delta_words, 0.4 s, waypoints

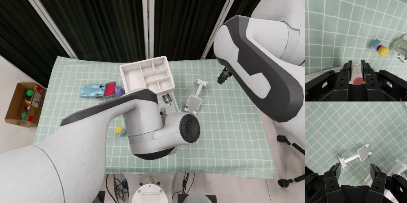R 278 527 322, 0 100 0, -69 0 -73, 55. L -19 687 157, -35 91 21, -93 -30 -22, 18. Camera 848, 1 93 38, 100 -1 0

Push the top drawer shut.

R right 0 open 1 L left 19 up 5 away 69 tipaway 10 cw 2 tipleft 3
